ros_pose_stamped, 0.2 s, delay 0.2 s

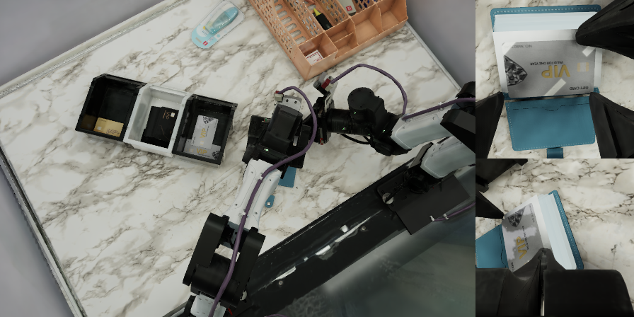R 264 -117 38, 67 64 -38, 43 -75 -50, 0. L 248 -46 38, 33 -42 -84, -71 -70 7, 87. Camera 49 195 1062, 22 -14 -97, -53 -85 0
right_pose: {position: {x: 0.2645, y: -0.1166, z: 0.0378}, orientation: {x: -0.828, y: -0.076, z: -0.436, w: 0.345}}
right_gripper: {position: 0.0000}
left_pose: {position: {x: 0.2477, y: -0.0458, z: 0.0376}, orientation: {x: 0.891, y: -0.359, z: 0.243, w: 0.138}}
left_gripper: {position: 0.0866}

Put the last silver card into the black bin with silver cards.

right_pose: {position: {x: 0.2646, y: -0.1167, z: 0.0378}, orientation: {x: -0.828, y: -0.076, z: -0.436, w: 0.344}}
left_pose: {position: {x: 0.2460, y: -0.0450, z: 0.0358}, orientation: {x: 0.891, y: -0.359, z: 0.241, w: 0.136}}
left_gripper: {position: 0.0872}
